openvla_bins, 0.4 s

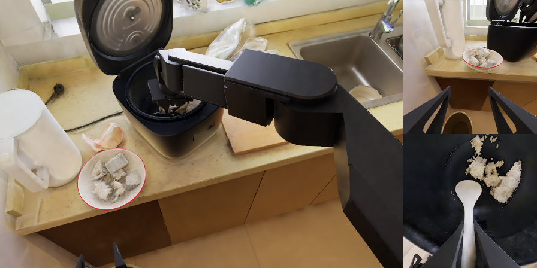R -86 -69 783, -13 52 84, 94 -20 27, 16. L -227 268 643, -33 -62 71, 94 -28 19, 70. Camera 773, 0 -56 -83

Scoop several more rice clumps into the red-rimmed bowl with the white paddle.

127 128 131 127 137 142 0 128 128 128 128 128 128 180
